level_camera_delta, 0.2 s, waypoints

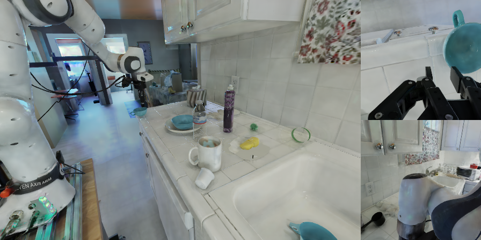R -269 273 968, -6 99 14, -28 -15 95, 33. Camera 377, -3 38 92, 100 7 0

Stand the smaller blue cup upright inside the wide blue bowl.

R487499497506504499499
